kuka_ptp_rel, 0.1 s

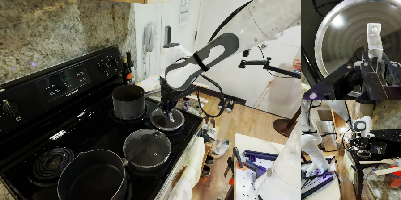R joints -17 4 2 -131 -1 135 19, 501 -134 117, -2 -1 -100, 52 85 -2, 19. Camera 329 504 652, 32 -76 -57, -92 -39 0

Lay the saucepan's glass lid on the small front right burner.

GRIP(0.1)
